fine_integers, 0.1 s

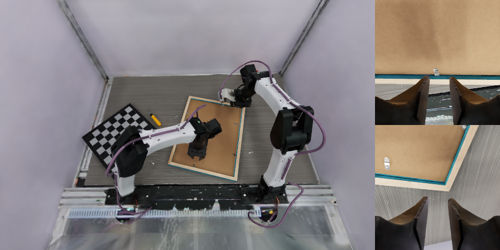R 430 -240 109, 23 22 -95, 97 6 25, 27. L 166 -8 62, 11 -3 -99, -22 -97 1, 26. Camera -116 16 856, 50 2 -87, 0 -100 -2
43011,-24007,10910,20828,22740,5044,2721,16605,-841,6196,30982,-3479,1750,2648

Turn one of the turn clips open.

43220,-20211,7797,15999,27388,1312,2679,15664,-34,5582,31097,-3901,1035,2652
